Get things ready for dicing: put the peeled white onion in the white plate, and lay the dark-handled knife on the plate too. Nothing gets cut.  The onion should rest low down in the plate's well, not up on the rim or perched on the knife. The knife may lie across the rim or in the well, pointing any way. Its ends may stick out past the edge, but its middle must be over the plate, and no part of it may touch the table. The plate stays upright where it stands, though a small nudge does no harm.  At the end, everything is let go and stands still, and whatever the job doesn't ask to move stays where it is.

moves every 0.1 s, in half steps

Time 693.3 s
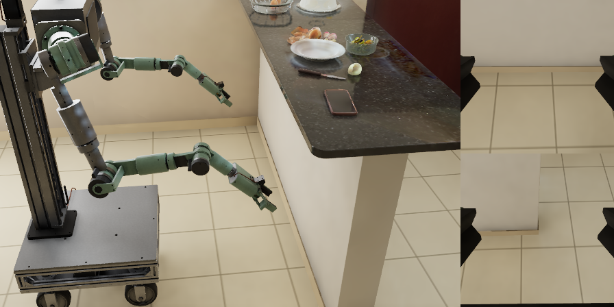C532 R539774599573568505508498400077e401728584 L504786818572569505510497401076e365730810 E500489

R500466500e500466500 L500464500e500466500
R500464500e500464500 L500466500e500464500
R500464500e500464500 L500466500e500464500
R500464500e500464500 L500464500e500464500
R500472500e500472500 L500472500e500472500
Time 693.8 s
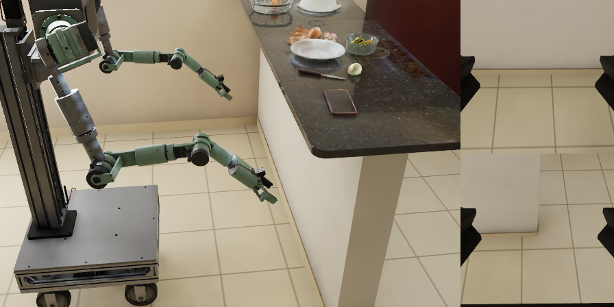C532 R539765599573568505508498400077e401720584 L504778818572569505510497401076e365722810 E500489

R500486500e500486500 L500486500e500486500
Re498492500 Le500492500
Re498492500 Le500492498
Re498492500 Le500492498
Re498492502 Le500492500
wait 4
E470693
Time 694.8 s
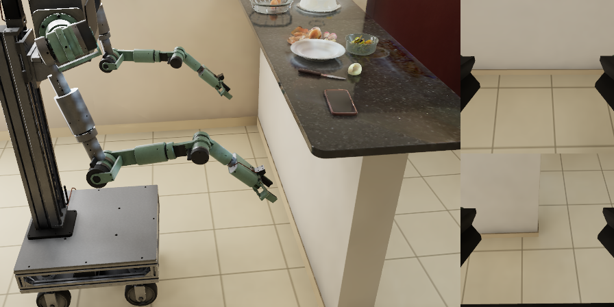C532 R539764599573568505508499400077e401720584 L504777818572569505510497401076e365721810 E499493

E470693
E489646
E499576
E500519
hold
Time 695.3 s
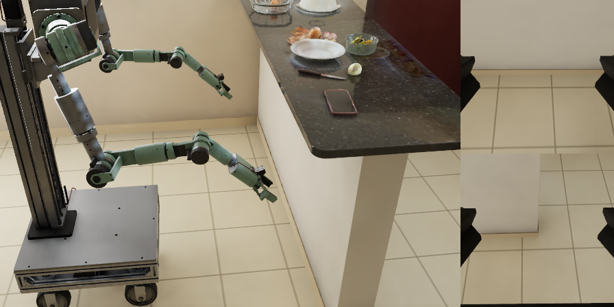C532 R539764599573568505508499400077e401720584 L504777818572569505510497401076e365721810 E494528

hold
R498488486
R498476472500504502500
R496456448500508502500
R492442430502510502500
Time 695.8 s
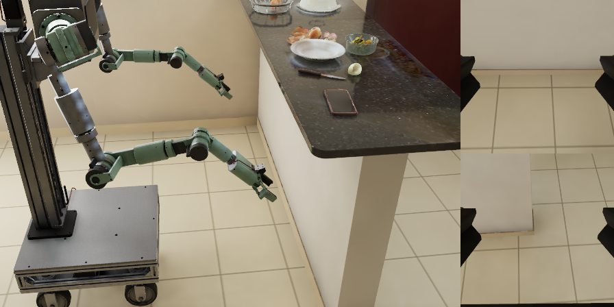C532 R538757591572569503505499400077e403719580 L504777818572569505510497401076e365721810 E494528

R492426412502512504500
R490420404500512506500
R490416400500512504500
R490416400502512504500
R490416398502514504500
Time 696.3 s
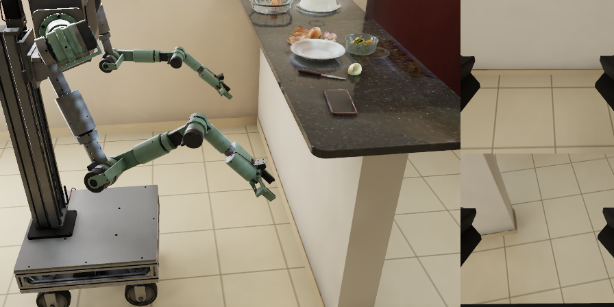C532 R535739568569572496494500400077e409715569 L504777818572569505510497401076e365721810 E494528

R492416400500514504500
R492416400500512504500
R490414400502512504500
R490416398502514504500
R492414398500514504500
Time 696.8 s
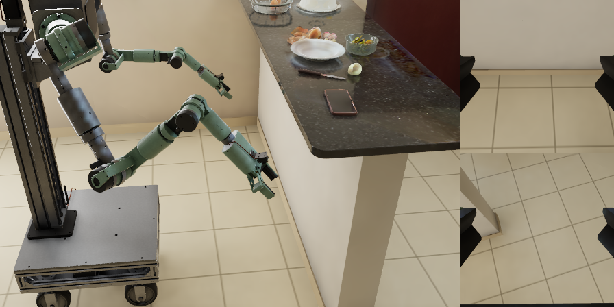C532 R532714538565575488481500402077e422703552 L504777818572569505510497401076e365721810 E494528

R492414400500512504500
R490414400502512504500
R490414400502512504500
R490414400500514504500
R490412400500514504500
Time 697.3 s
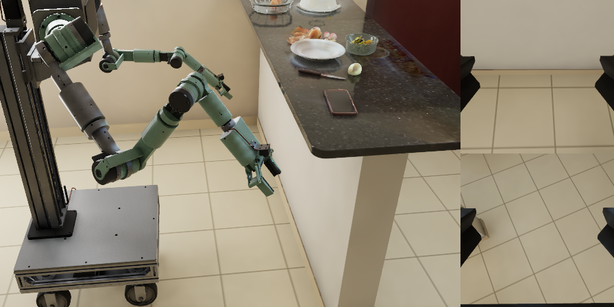C532 R529692512559578481469501405077e432686537 L504777818572569505510497401076e365721810 E494528

R490414400502512504500
R490414400502512504500
R490412400500514504500
R490418406500514502500
R490426416500510502500
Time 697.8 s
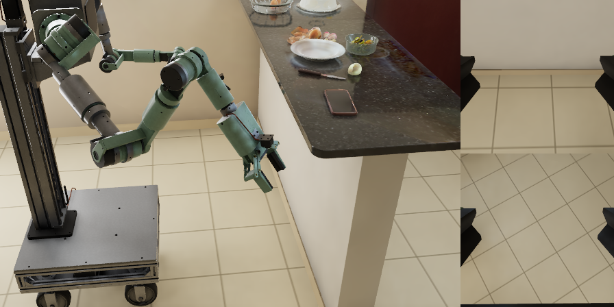C532 R526670486554581476458501409077e439664524 L504777818572569505510497401076e365721810 E494528

R492440432500508502500
R494450444502508502500
R496466462
R498476476500504500500
R498488488
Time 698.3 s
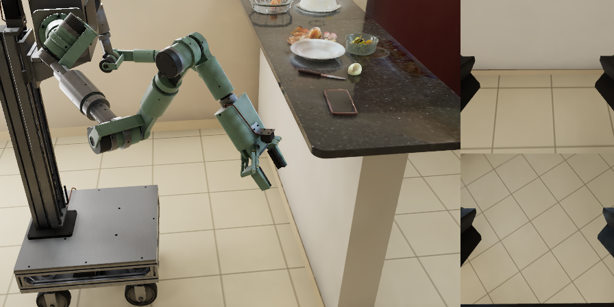C532 R525661475551582474454500411077e440652520 L504777818572569505510497401076e365721810 E494528

R498496496
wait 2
B501505506
B503510511
B504514516
B505518518
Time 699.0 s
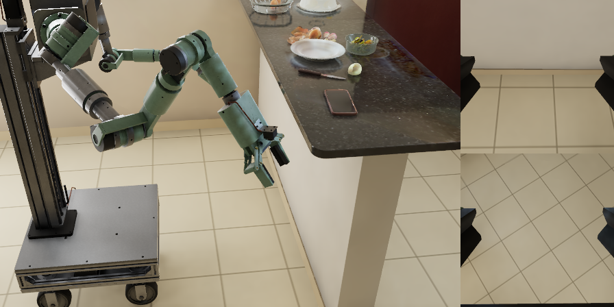C532 R527661478551582474454500411077e442652522 L503777822572569506511497401076e364721812 E494528

B506519521
B506519522
B506519522
B506519522
B507519522
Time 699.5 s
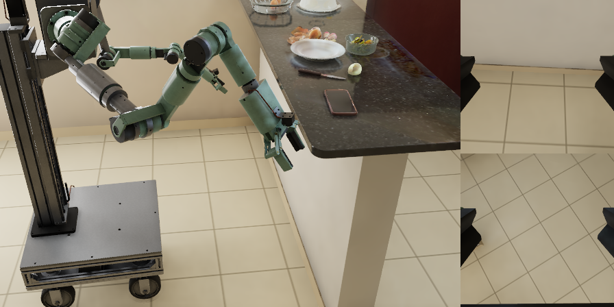C532 R539661494553582477459500409077e452652534 L497777836572569509516497401076e359721819 E494528

B507519522
B507519522
B507519522
B506519522
B506519522
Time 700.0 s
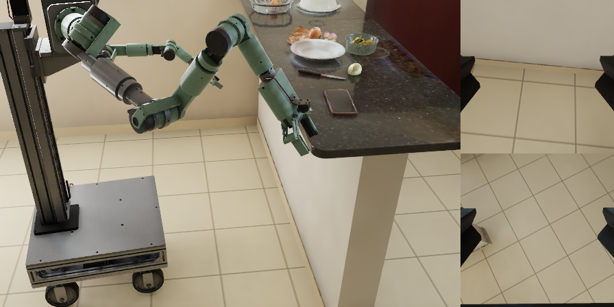C532 R550661510554582479464500407077e461652545 L491777849571569513521497402076e353721825 E494528

B506519522
B507519522
B507519521
B507519522
B507519522
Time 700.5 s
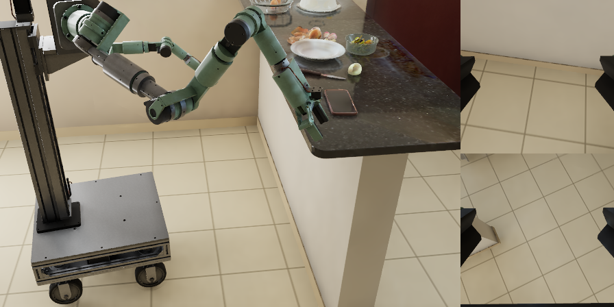C532 R560661527555582482468500405077e469652558 L483777863571569517526497403076e348721832 E494528

B507519522
B507519522
B507519522
B506519521
B506519522
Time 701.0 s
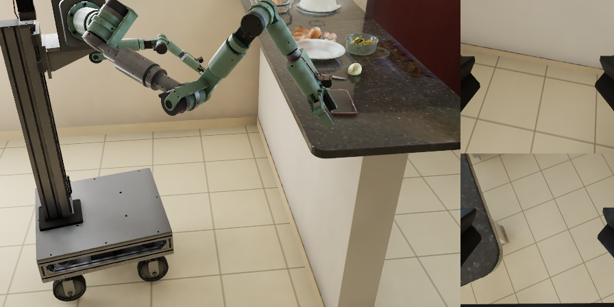C532 R569661544555582485473500404077e477652571 L476777876570569520531497405076e341721838 E494528

B506519522
B507519522
B507519522
B507519522
B507519522
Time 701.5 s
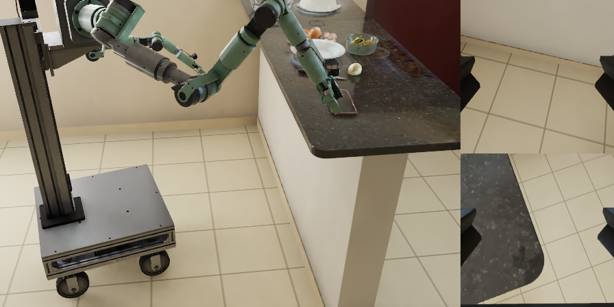C532 R576661560556582487478500403077e483652582 L468777887569569523535497406076e336721843 E494528

B507518521
B507518522
B507518521
B507519522
B507519522
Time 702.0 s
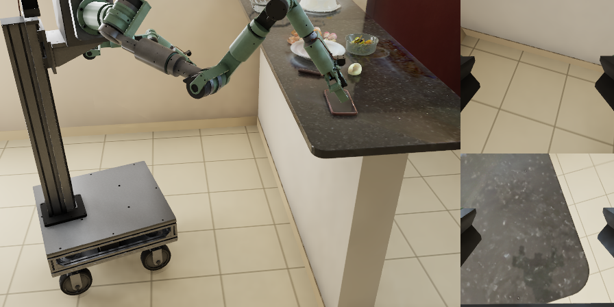C532 R584661580557582491483500401077e490652597 L458777901567569527540497408076e329721849 E494528

B507519522
B507519522
B506519522
B506519522
B506519522
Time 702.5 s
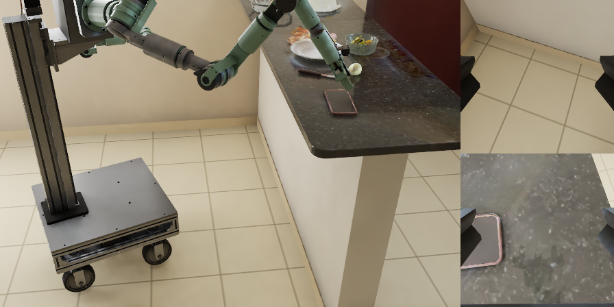C532 R591661599557582494488500401077e496652611 L449777912566569530545497411076e322721855 E494528

B506519522
B506519522
B505519522
B505519522
B504519522
